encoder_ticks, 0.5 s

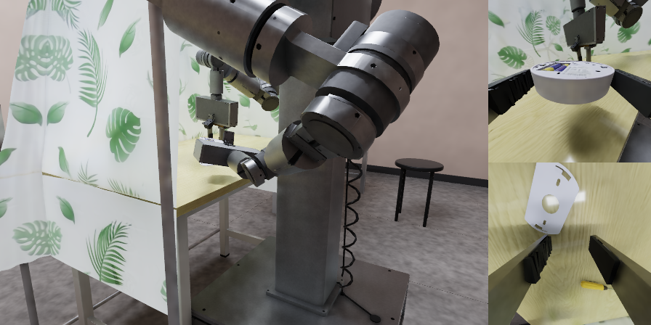R joints 144 -90 -139 -77 31 122 -20, 346 -95 61, 10 -8 -99, 99 -9 11, 46. L joints -27 -104 127 -112 21 -22 40, 179 112 104, 78 -63 0, -62 -76 -22, 93. Camera -369 835 278, 52 -82 -24, -84 -54 0
3692,1027,467,1167,2400,3434,1824,46,1736,866,3496,775,2283,1796,2497,93

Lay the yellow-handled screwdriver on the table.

3637,1061,502,1083,2284,3449,1535,46,1736,866,3496,775,2283,1796,2497,79
